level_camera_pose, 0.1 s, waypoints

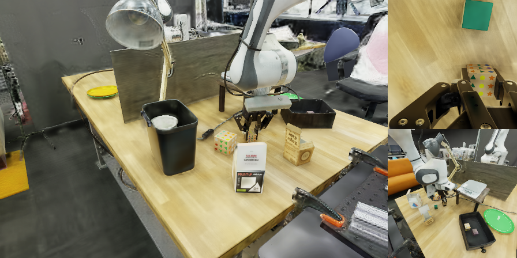R 194 458 747, 0 100 0, -99 0 -12, 30. Camera 476, -1 49 87, 100 2 0
R548615437500600500401500488030

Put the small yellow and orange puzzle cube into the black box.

R549614436500600499401500488000
